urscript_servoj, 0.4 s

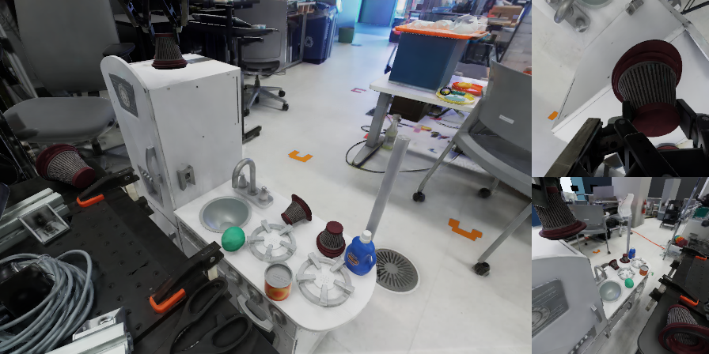R joints 69 20 -42 -121 33 148 -46, 558 305 482, 20 21 -96, -77 64 -2, 47. Camera 232 -334 595, 59 56 -59, 70 -71 3
servoj([1.2066, 0.3408, -0.7357, -2.1171, 0.5776, 2.5816, -0.8054])
rq_move(116)

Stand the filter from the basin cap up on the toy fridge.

servoj([1.2439, 0.4339, -0.6984, -2.0021, 0.6194, 2.5843, -0.6830])
rq_move(234)
